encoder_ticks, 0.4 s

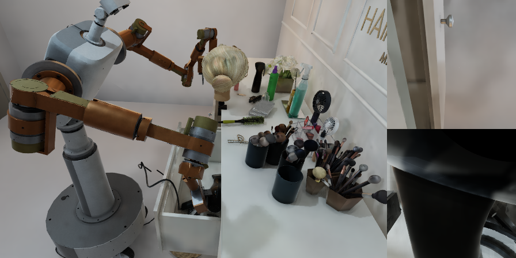R joints 17 73 -34 -83 44 33 102, 430 -137 -254, 24 31 -92, 29 -93 -24, 65. L joints 8 58 -77 -110 -60 140 35, 427 464 68, -1 1 -100, -100 1 1, 84. Camera 459 -862 643, -8 82 -56, 99 10 0
2244,2881,1657,1105,2554,2421,3213,65,2142,2711,1169,796,1363,3645,2446,84

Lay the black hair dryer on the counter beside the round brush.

2243,2881,1661,1104,2552,2425,3218,24,2142,2711,1169,796,1363,3645,2446,84
